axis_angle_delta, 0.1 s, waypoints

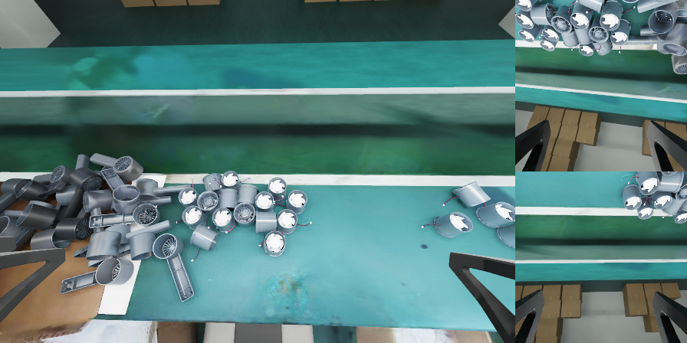R 279 -241 388, 58 6 -81, -4 100 5, 89. L 283 227 366, 56 -23 -79, 16 97 -17, 78. Camera 259 -25 581, 50 4 -87, 2 -100 -3

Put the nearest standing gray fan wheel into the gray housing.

left position: 0.5 -1.5 -1.0; rotation: -0.62 -0.01 -0.78 9.6; gripper: 7.8
